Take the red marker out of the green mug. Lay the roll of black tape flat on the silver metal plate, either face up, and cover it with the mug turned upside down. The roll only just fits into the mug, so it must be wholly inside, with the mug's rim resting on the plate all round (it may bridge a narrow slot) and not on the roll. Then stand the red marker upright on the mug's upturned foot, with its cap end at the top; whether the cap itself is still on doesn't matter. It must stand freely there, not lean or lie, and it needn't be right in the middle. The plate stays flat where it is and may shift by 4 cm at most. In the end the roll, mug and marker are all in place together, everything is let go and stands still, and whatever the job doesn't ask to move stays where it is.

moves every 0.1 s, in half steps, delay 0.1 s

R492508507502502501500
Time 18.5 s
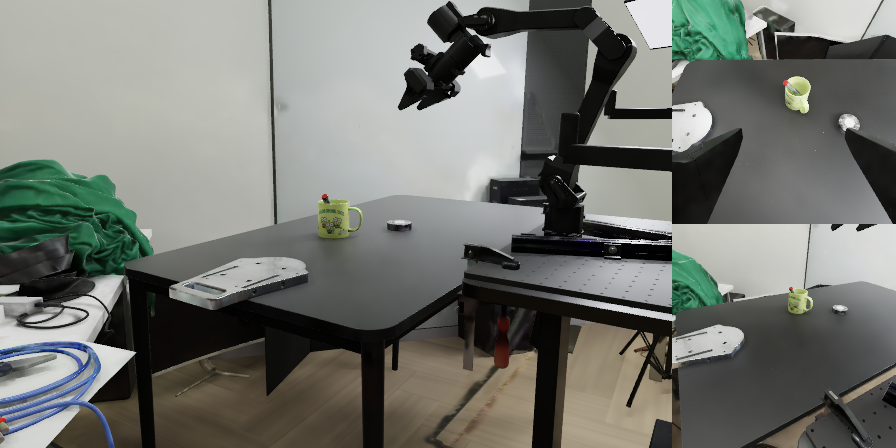C511 R545499577441568543559500581086

R484518512503504502500
R465538526508508507500
R449552538513512510500
R433568549515514513500
R425574554517516514500
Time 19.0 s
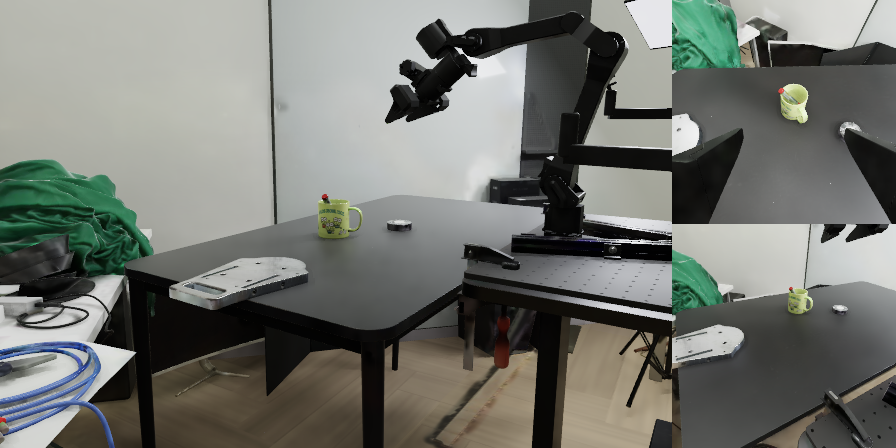C511 R535509584440560553564497576086

R425578559516518516500
R426578557515518518500
R425576554514518520500
R427576555512518519500
R434574552510514515500
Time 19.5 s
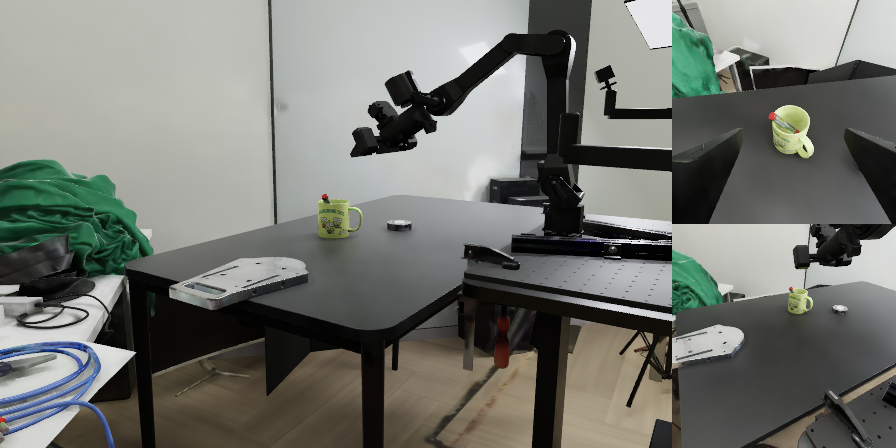C511 R518528597442546567575498566086

R440570549509512512500
R457558540507506508500
R467550534502502504500
R480532523
R487520515
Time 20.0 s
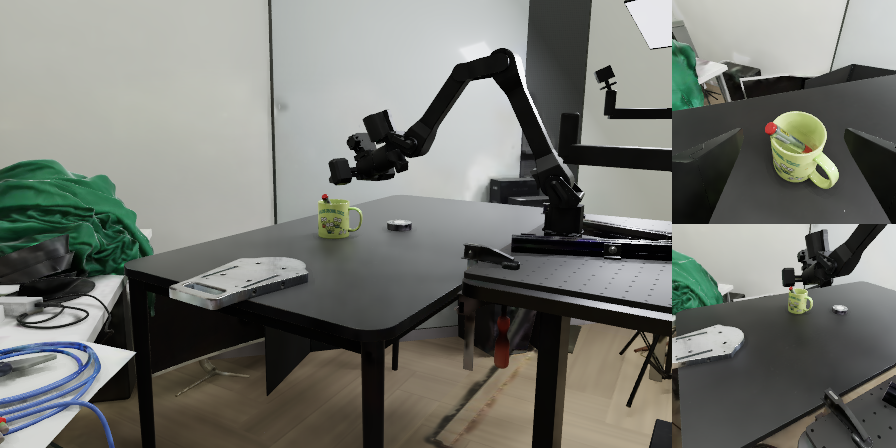C511 R507545608444538573579500561086

R494506506
hold
hold
hold
R491506508
R483514518502500501500
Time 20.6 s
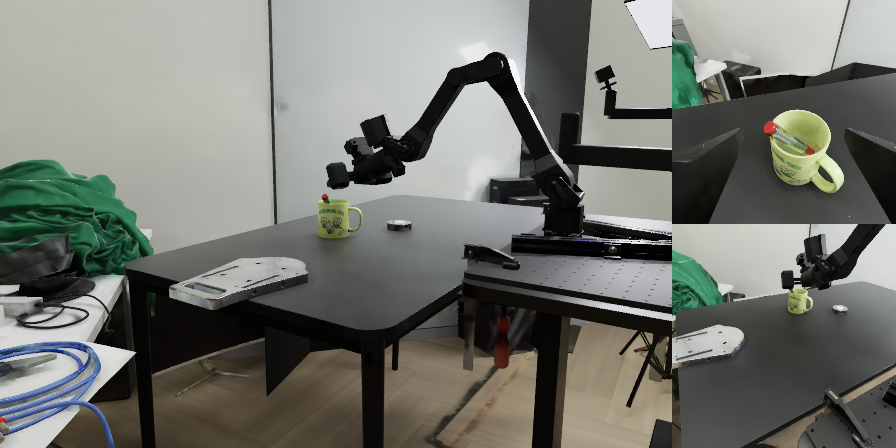C511 R506546609444538573579500561086

R470526533
R459538543502500504500
R461536540
R472532533
R493522517500500500488
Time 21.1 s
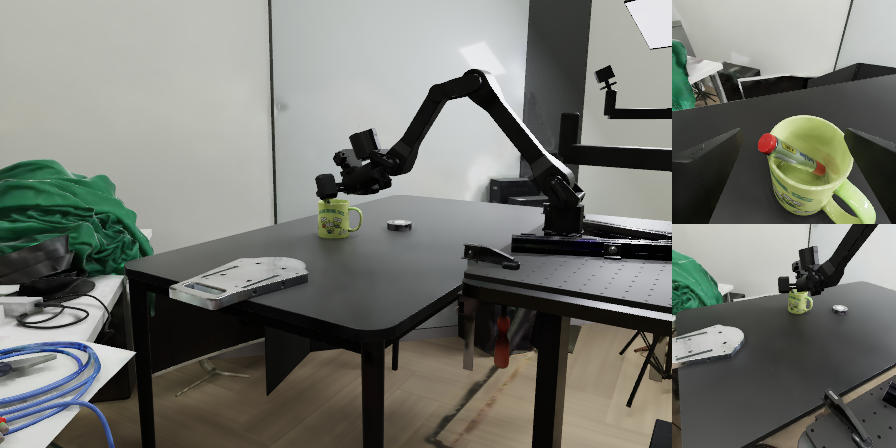C511 R499554617443536574579501561086

R509516505500500500488
R521506496500500500479
R530502492500500500488
R531500490500500500475
R529502494500500500491
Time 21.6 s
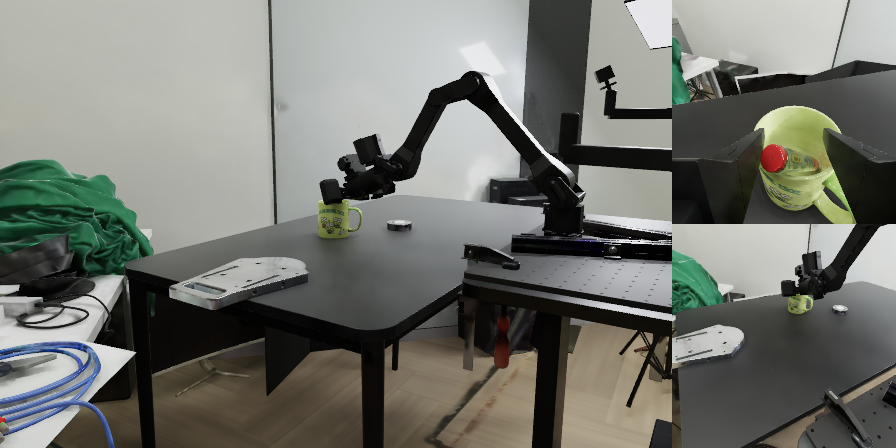C511 R504556617443537574580500561049

R516500496500500500474
R506500497500500500491
R501498498500500500476
R500500500500500500490
R498498499502500501492
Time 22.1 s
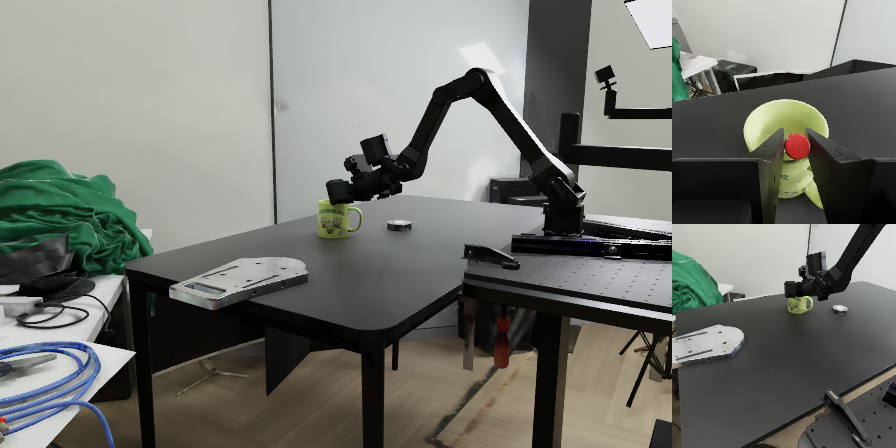C511 R506556617444537574580500560014

R500500500500500500494
R500500500500500500494
R498500499500500500495
R499490497500498500486
R501478498
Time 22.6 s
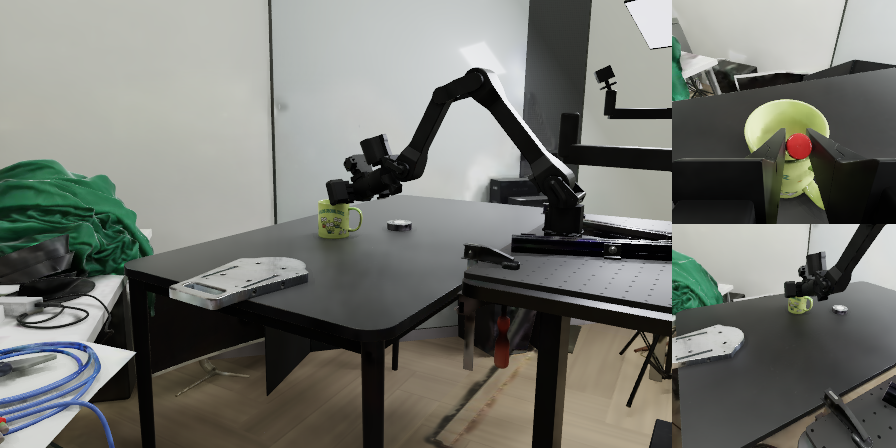C511 R506556617443536574580500561014

R504448498
R506418494
R508400493
R508392493
R507418492
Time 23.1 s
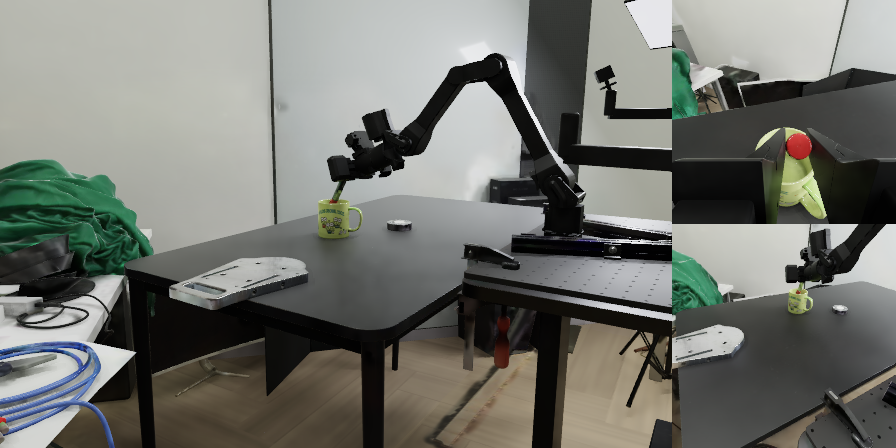C511 R507536616443536574579501561014

R503444495
R503476499
R501492498
hold
hold
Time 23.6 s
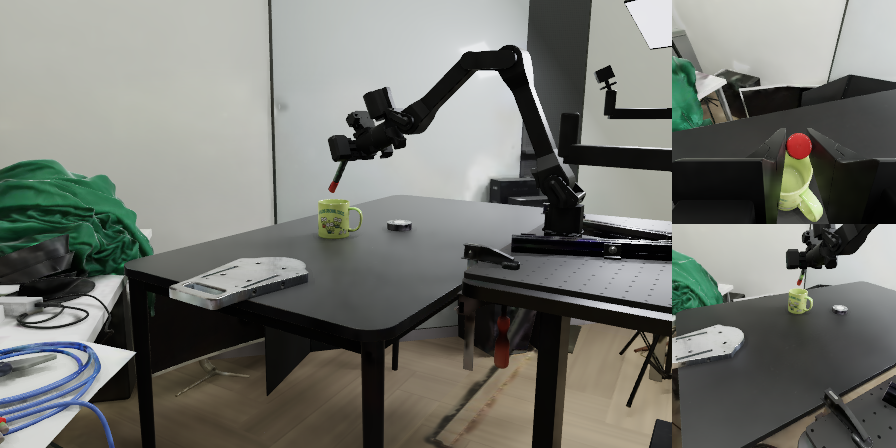C511 R507529615443536574579500561014

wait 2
R503500490498496492506
R505498480497490485500
R508494454492478470500
R510494434487468458500
R512498422486462453500
R516510419485458450500
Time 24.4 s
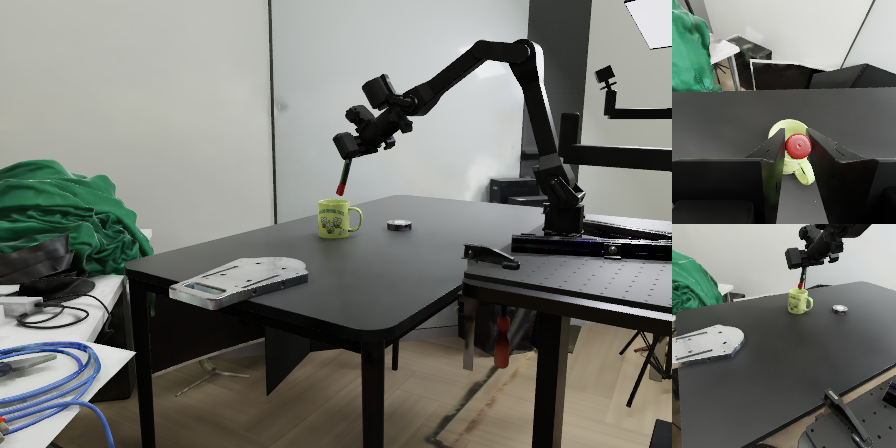C511 R510529603442558558563487576014

R517530418484458447500
R517542418485460445500
R517552418485460445500
R519558419485460445500
R517558418484458447500
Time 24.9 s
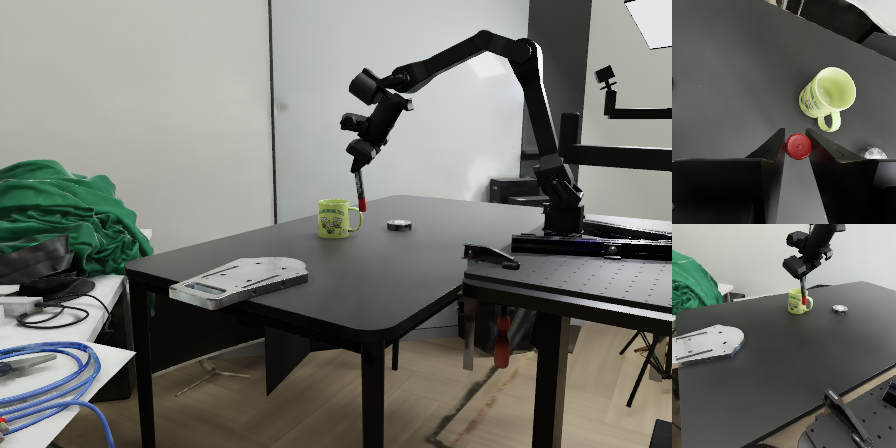C511 R515539582461587529523479595014

R517558418483458449500
R519558419482458451500
R521558420480458450500
R514558434483464461500
R510556450487472470500
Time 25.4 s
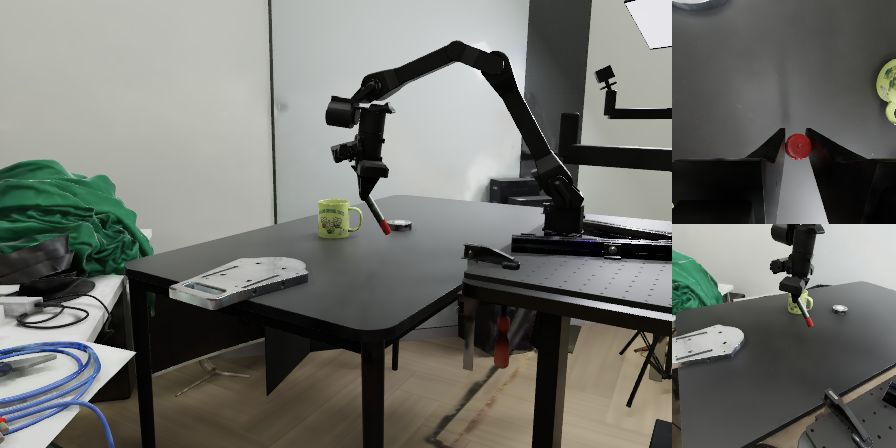C511 R519551563492599507485492599014

R501556470493486484500
R494554487497494494500
R482548495
R474542492
R470538492
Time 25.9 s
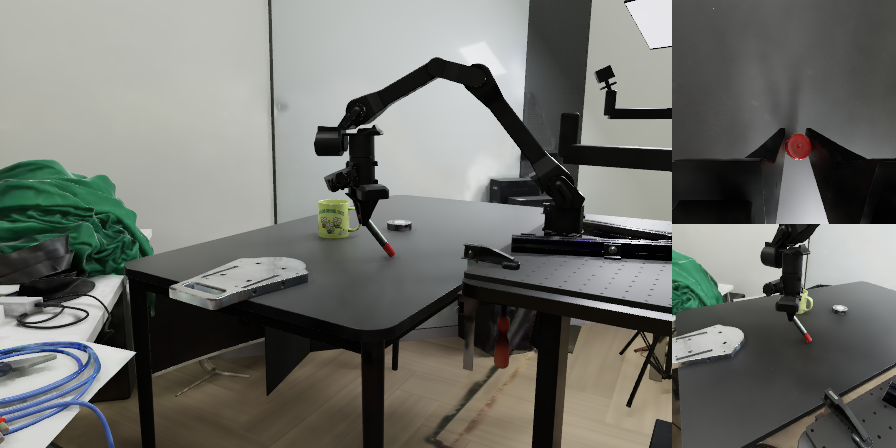C511 R518564558502600502475499597014

R470540492
R474538492
R478536494
R484536496
R489536499
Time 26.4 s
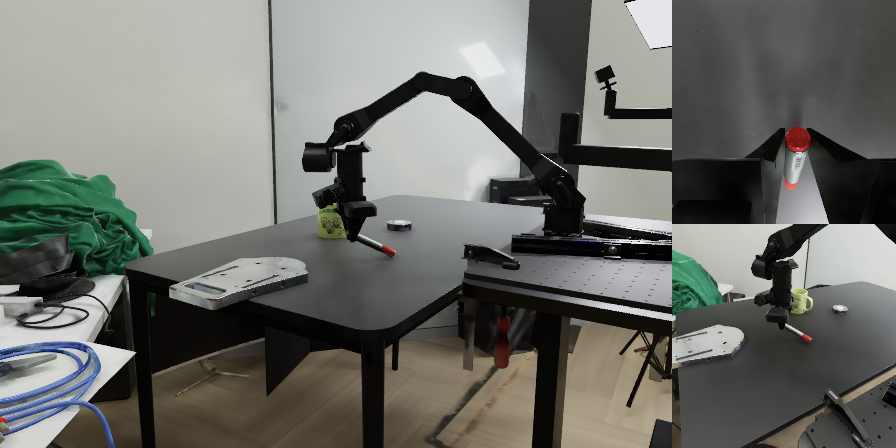C511 R511574556501600502474498597015

R492536498
R490534497
R492530498
R492528498
R496518500500500500514
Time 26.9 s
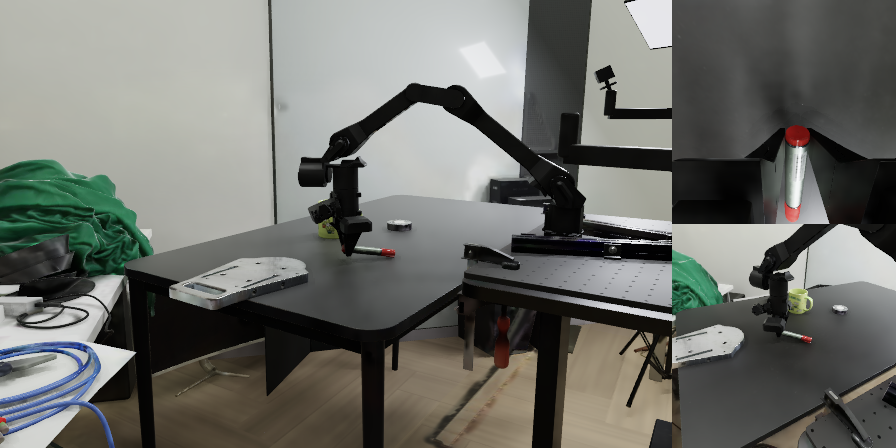C511 R509582556502600502474498597015

R498510499
hold
R498500499500500500492
R499500497500500500495
hold
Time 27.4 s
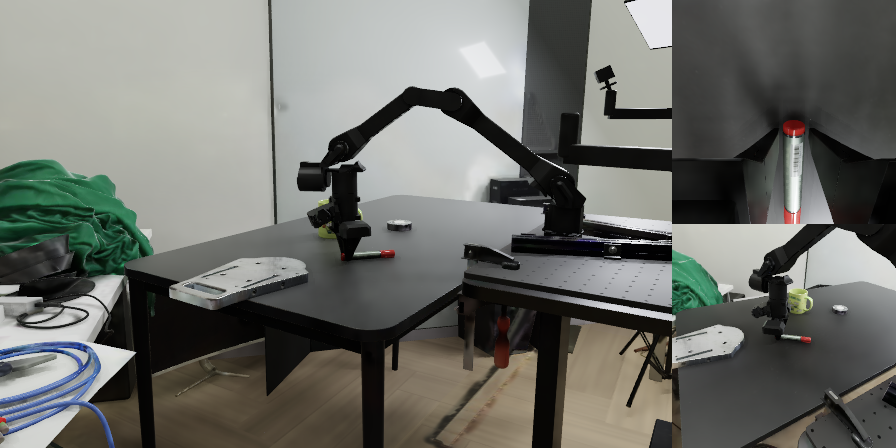C511 R509583556502600502475498597021

hold
hold
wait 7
R500490500
R500478500
R505460515501508503511
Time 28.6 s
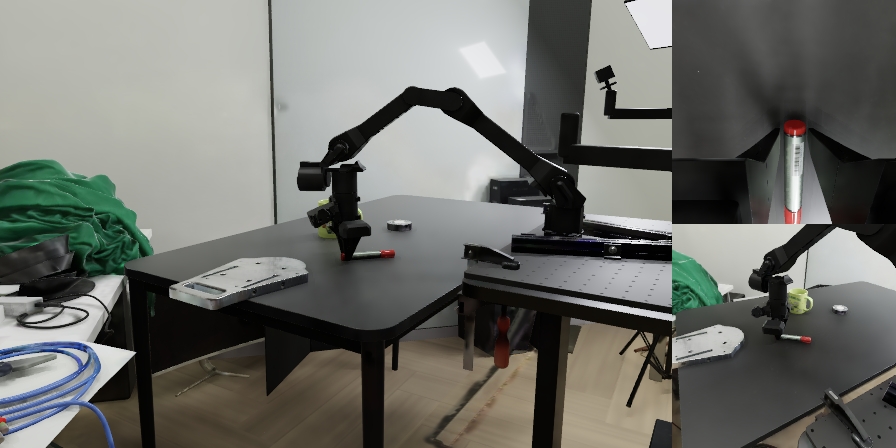C511 R509582555502600502475498597023

R511446529501516507511
R527450561502534513514
R537458585503548518507
R545468604503560523513
R547472612504564525507
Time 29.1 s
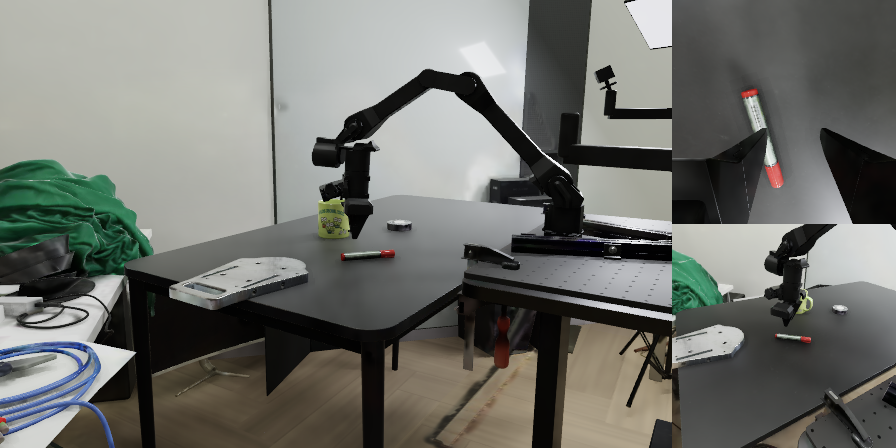C511 R516570571491599506506495600046

R549472616504564525513
R549472616504564525507
R552474615506562526513
R555480614506560526507
R562488614509550524511
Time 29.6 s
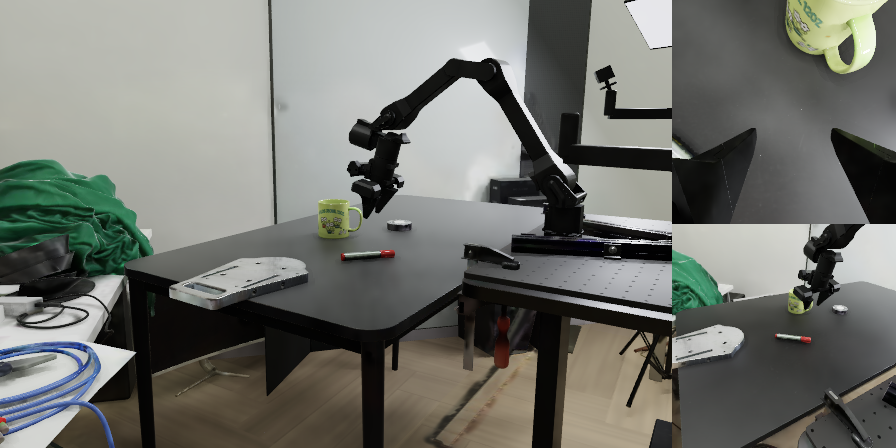C511 R528564600476595520559497581069

R567498612511542520505
R574508609513536517509
R577514608514532515505
R573514599514528512508
R569512590513524510505
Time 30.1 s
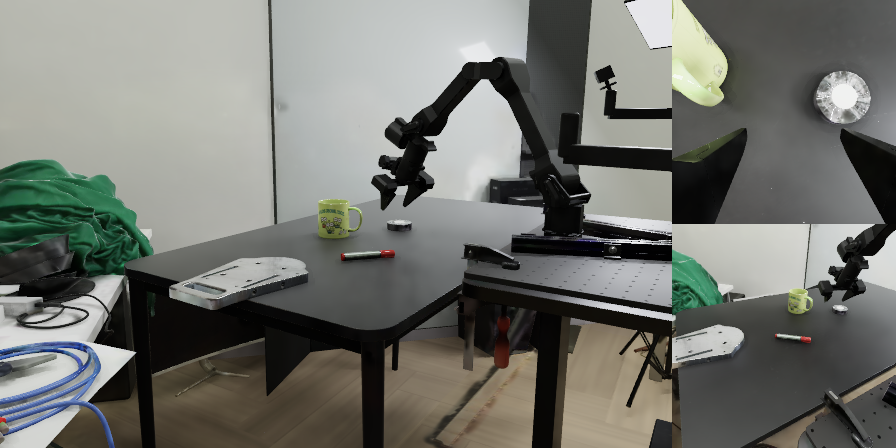C511 R545565625472588538580500559080

R547508563510518506505
R530506540507510504500
R512502519
R504502505
hold
